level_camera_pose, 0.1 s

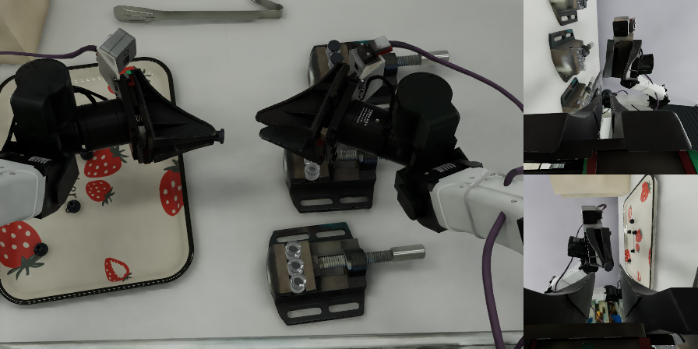R 21 698 346, -89 15 42, 16 99 -3, 40. L -61 704 335, 94 15 30, 14 -99 5, 10. Camera 857, 1 93 37, 100 -2 0
R505675336411515542516599497040 L485676334594515530514401505010

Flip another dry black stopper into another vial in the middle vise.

R502670336409502541502600498040 L488670334596501527501400501000
